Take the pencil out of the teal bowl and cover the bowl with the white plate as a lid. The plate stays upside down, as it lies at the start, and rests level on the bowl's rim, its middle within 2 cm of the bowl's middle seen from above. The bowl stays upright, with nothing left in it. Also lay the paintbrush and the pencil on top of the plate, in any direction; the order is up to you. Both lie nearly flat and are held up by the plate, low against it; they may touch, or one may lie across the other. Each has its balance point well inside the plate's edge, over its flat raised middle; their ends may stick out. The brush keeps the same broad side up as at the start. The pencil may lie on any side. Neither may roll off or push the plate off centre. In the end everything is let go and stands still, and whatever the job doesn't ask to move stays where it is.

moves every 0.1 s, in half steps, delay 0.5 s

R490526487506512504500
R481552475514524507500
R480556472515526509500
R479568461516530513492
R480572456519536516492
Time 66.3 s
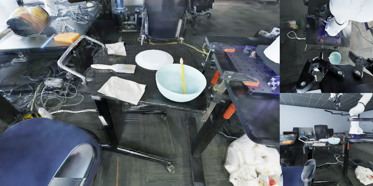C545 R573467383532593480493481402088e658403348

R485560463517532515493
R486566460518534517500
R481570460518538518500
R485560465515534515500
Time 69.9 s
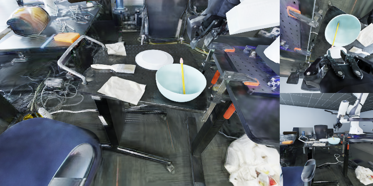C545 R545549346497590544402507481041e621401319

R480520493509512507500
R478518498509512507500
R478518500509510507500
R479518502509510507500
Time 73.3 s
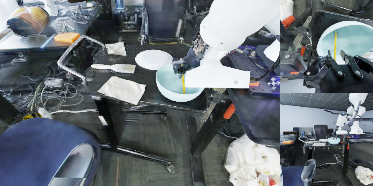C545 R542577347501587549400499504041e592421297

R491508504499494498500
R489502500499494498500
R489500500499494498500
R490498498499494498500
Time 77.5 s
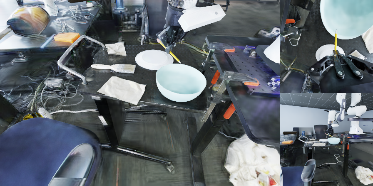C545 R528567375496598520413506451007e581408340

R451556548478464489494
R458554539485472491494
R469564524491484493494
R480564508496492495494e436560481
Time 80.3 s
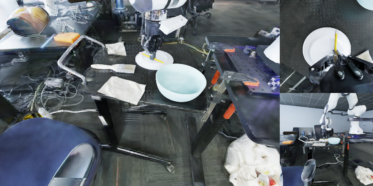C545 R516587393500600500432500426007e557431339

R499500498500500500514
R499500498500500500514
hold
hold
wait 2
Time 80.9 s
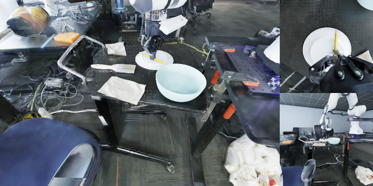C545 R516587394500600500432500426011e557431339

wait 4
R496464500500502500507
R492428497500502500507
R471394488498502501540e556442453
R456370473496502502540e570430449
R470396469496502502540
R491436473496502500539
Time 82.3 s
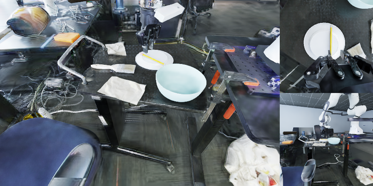C545 R509574394499600501433501426043e561426333

R516492496
R508492494
R502492495
R501494497
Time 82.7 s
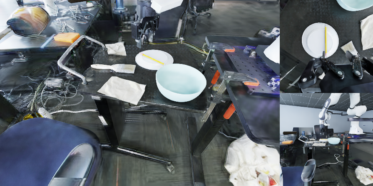C545 R507569392499600501433500426077e565423330

hold
hold
hold
R499504503
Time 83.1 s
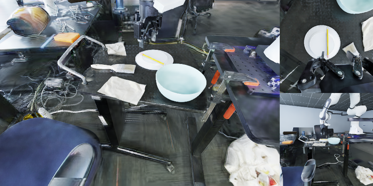C545 R510569391500600500432500427078e565422331

R497504503
R497504503
R497504503
R497504503
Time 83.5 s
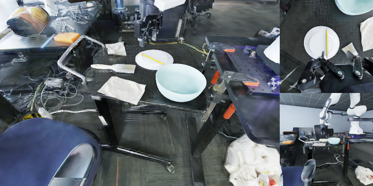C545 R510568391500600500432499427078e566421331

R497504503
R497504503
R497504503
R497504503
R499504503
R499504503
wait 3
R487502501500496500500e492510492
R465504504499488498500e479530476
R432506504499472498500e463562453
R396508500498456496500e450596426
R363506487499440498500e442630403
R339506467502426499500e446652390
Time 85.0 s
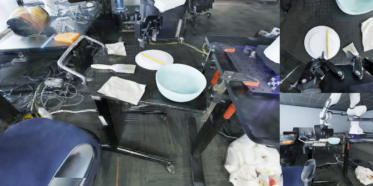C545 R510569391500600500432500427078e566422331

R337506446504420500500e457660390
R356506434506424500500e471652404
R394508447506440500500e481622428
R437506474504462498500e489582457
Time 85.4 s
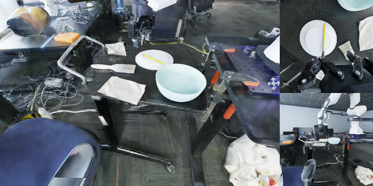C545 R501568390500600499442499419078e563428326

R470500500502478499500
R488492514497490499500
R493484514496494502500
R492482508494496502500
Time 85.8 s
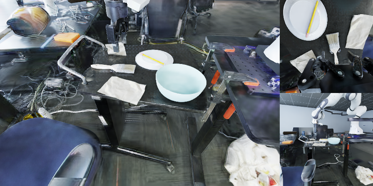C545 R479568381500600499474499404078e557444313

R493482503493498503500
R494486502
R496492502
hold
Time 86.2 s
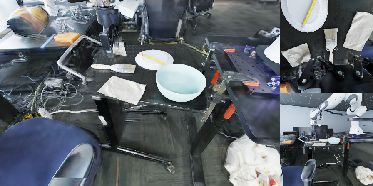C545 R474571378501600503485503401078e556454308

hold
hold
hold
hold
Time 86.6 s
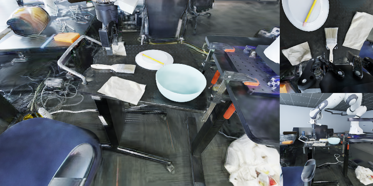C545 R473569379500600500486500401078e556454308

R511530500
R520558502
R526570505502498499500
R525576509
R522570511
R514560507
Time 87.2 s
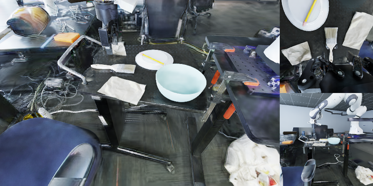C545 R473569379500600500486500401078e556454308

R508544508
R500536506
R496528506
R493526505
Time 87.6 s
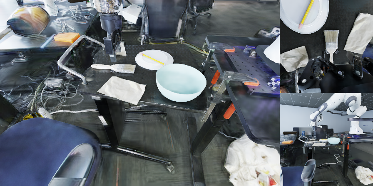C545 R476578378501600498487498401078e555457309

R492524506
R492524506
R492524506
R493524505
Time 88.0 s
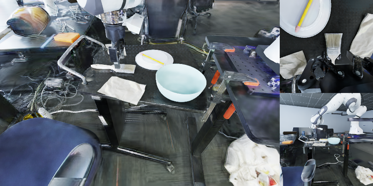C545 R479585379502600498487499401078e554461308

R493518505
R493512505
R492506506
R492502506
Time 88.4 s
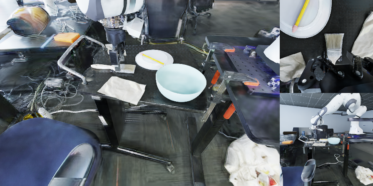C545 R479588379502600498487498401078e553463309

R494502502
hold
hold
hold
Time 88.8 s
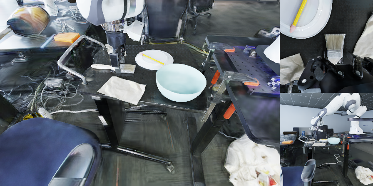C545 R479591379502600499487499401078e552465309

hold
hold
R500498500498500501460
R500498500498500501460
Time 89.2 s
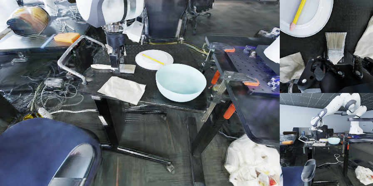C545 R478591379500600500487500401078e552465309

R502498499500500500460
R502498499500500500460
R501498497500500500460
R501498497500500500460
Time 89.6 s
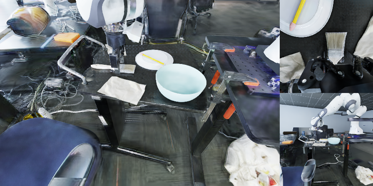C545 R478591379500600500487500401077e552465309

R501498497500500500460
R501498497500500500460
hold
hold
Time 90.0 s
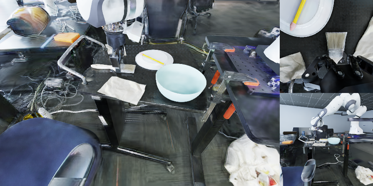C545 R478591380500600500487500401051e552465309

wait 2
R501458497500506500490
R501420497500512500490
R529412512499522498490
R561418522498532496490
R574444521496532495490
R591466527498532494490
R597480531498532494490
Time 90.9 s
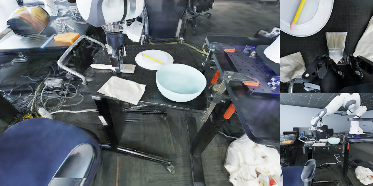C545 R477590380499600500487500401051e553464309

R601484534498534494490
R600486539498536496490
R597484540499536498490
R594482539500536500490
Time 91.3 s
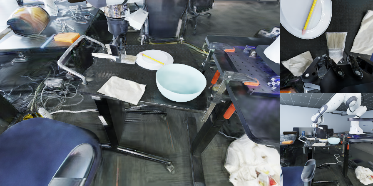C545 R481580384498600501477500403051e555457308

R592482540501536502490
R592482540501536502490
R591482538501536502490
R591484538500536500490
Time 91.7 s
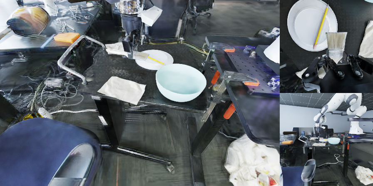C545 R495580390500600500463500407051e556454308

R587484538500536500490
R578486537500534500490
R557486528501528502490
R536504520501520502490
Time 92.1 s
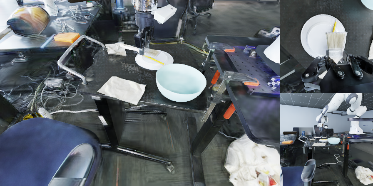C545 R508579397500600500450500413051e557451309

R520516511499516503490
R510524509499512503490
R508528510500510500490
R507528512502506499490
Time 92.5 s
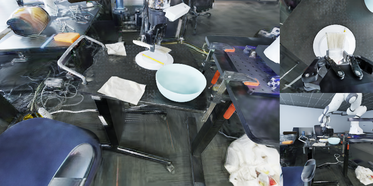C545 R521579402501600500439501421051e557450309

R504526514
R500524515
R498524516
R497526519
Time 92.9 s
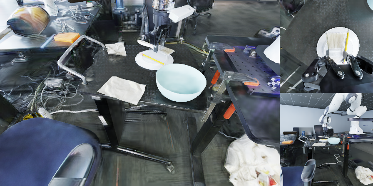C545 R524581403500600499434499425051e556449310

R498524520
R498520522
R498514522
R498510522
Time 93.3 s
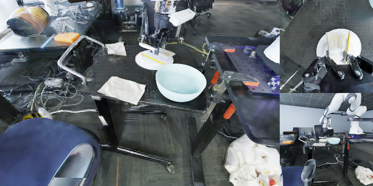C545 R525584402500600499433499426051e555450311

R498508520
R499508518
R499506513
R499504507
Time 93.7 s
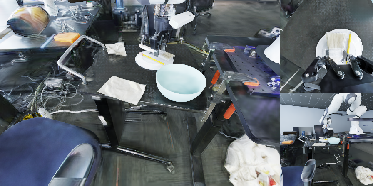C545 R525586402500600498432499426051e555451312

hold
hold
R500498494
R501498493
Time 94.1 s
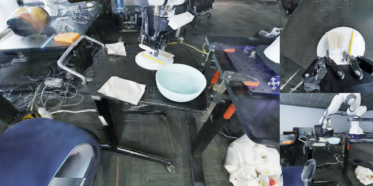C545 R525587404500600500432500426051e554453312

R501498493
R501498493
R502498495
R500498496
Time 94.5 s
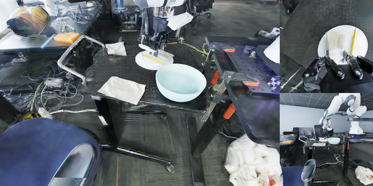C545 R525587405501600501433501426051e553455312

R501496497
R501496497
R501496497
R501496497
R501496497
R501496497
R501496497
R501496497
R501496497
R501496497
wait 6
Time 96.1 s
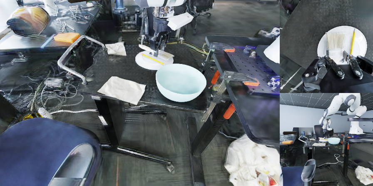C545 R525587405501600500432500426051e554455312

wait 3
R501502502500500500514
R501502502500500500511
R501502502500500500511
R501502502500500500506
hold
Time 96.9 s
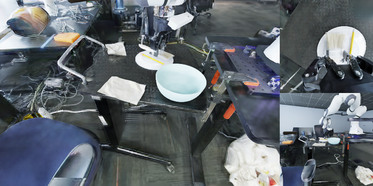C545 R525587404500600500432500426051e554454312

hold
hold
hold
hold
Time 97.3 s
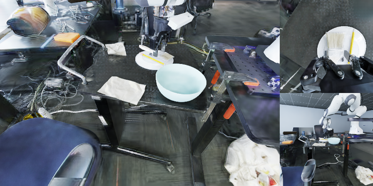C545 R525587404500600500432500426063e554454312

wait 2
R499464498
R498428496
R496390480500500500480
R493366457498502501480
R491356437496504500465
R494356427496504500474
R498360427496506500466
R501364430496506500476
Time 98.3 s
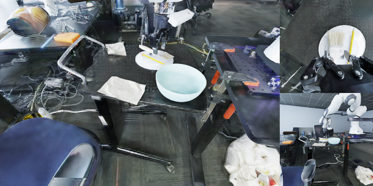C545 R525582406500600501433501426061e555452310

R506408448496506500485
R510450466495504498495
R513486484497504497500
R513500495498504494500
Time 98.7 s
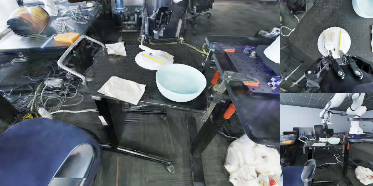C545 R522561401500600502434501425027e565440304

R510500498500504496500
R506500500500504496500
hold
hold
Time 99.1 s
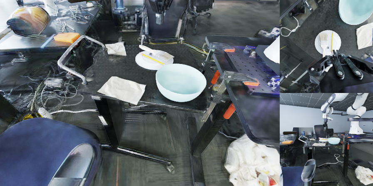C545 R521547394498600500434499425008e576431299

hold
R497498497
R497498497
R497498499
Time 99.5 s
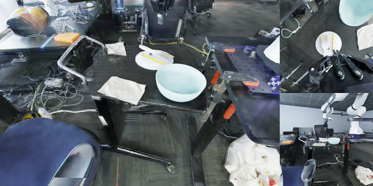C545 R522547394500600500433500426008e576431299

R496498500
hold
hold
hold
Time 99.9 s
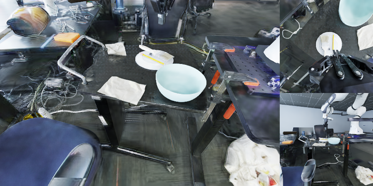C545 R523547394500600500432500427008e577431300

hold
hold
hold
hold
R497496499e503496501
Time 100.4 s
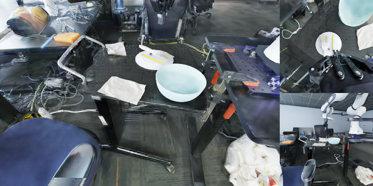C545 R522547393500600500432500427008e577430300

R490484496499504503500e510484504
R478466488499508507500e525464513
R463444479496510512500e543438525
R451424470493514516500e561414544
R445412466491520519500e577392566
R443408467485526521500e586378592
R447412470479530524500e594372621
R451424475473534524500e593374652
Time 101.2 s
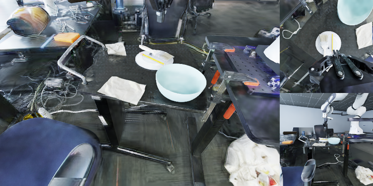C545 R521544393500600500431500428008e578428300

R457444479468536522500e589384679
R463472483464540517500e579402706
R467506483460542512500e564424727
R471542482457542505500e544450742
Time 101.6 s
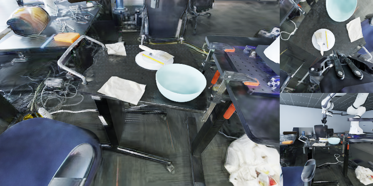C545 R513530390493600500424495436008e588417306

R476578478454542499500e523480748
R481608471455542495500e500510745
R488636460457542490500e480536733
R498658447459538485500e459560714
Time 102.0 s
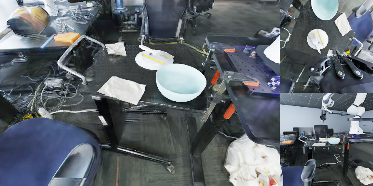C545 R509519390484598493414482453008e599403325

R506668435463534479500e444578690
R516670429469530476500e435588663
R521662426473526477500e432594634
R524646427478522479500e436590607
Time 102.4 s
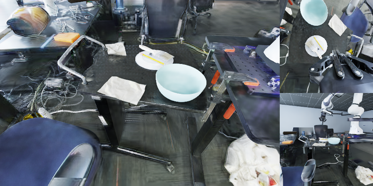C545 R508528390483596480405478477008e604398355

R523624434483518481500e442582580
R517596447489514485500e452566557
R509564464494510490500e464546534
R498534479498506494500e478526515
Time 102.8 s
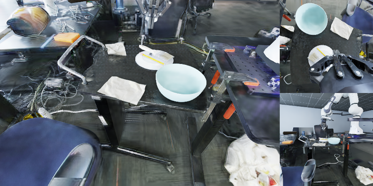C545 R511551382489593466401488497008e598407381

R492512492
R490502498
R493498499
R496500495
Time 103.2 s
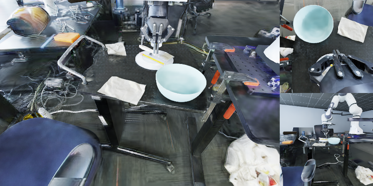C545 R517570373496591458400499506008e590418394

R498500494
R498500494
hold
hold
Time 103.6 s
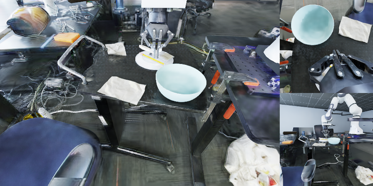C545 R517573372497590457400501508008e589421397

hold
R503498503
R503498503
R503498501
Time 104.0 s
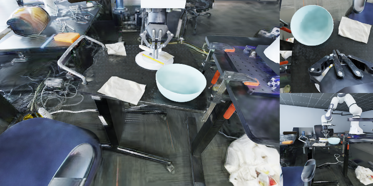C545 R516573371497590457400501508008e588421396

hold
hold
hold
hold
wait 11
